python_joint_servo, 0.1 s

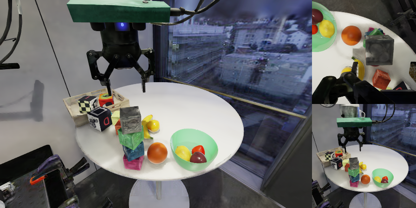R joints -22 -20 2 -137 1 117 -79, 411 -149 267, 0 -1 -100, -86 51 -1, 79. Camera 255 -418 399, 60 63 -48, 72 -69 -1
arm.servo_j([-0.380, -0.354, 0.029, -2.388, 0.016, 2.042, -1.373])
arm.gripper.move(0.079)

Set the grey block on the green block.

arm.servo_j([-0.378, -0.351, 0.024, -2.382, 0.020, 2.027, -1.378])
arm.gripper.move(0.080)
